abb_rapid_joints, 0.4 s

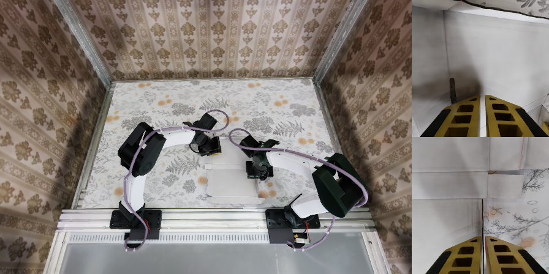R joints 38 81 41 -49 3 39, 171 -185 31, 4 -4 -100, -2 -100 4, 2. L joints -40 116 71 -23 21 -48, 292 -23 14, 2 -49 -87, 6 -87 49, 0. Camera -169 0 946, 50 3 -86, 0 -100 -3
T_ROB_R: MoveAbsJ [38.2,81.3,41.0,-49.1,3.1,38.6], vmax, fine, tool0;
T_ROB_R: g_MoveTo 1.7;
T_ROB_L: MoveAbsJ [-40.3,115.8,70.8,-23.3,20.9,-48.0], vmax, fine, tool0;
T_ROB_L: g_MoveTo 0.0;

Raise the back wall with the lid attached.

T_ROB_R: MoveAbsJ [31.4,88.9,52.2,-60.2,-3.6,31.3], vmax, fine, tool0;
T_ROB_R: g_MoveTo 0.0;
T_ROB_L: MoveAbsJ [-40.5,116.2,70.0,-22.9,19.1,-48.1], vmax, fine, tool0;
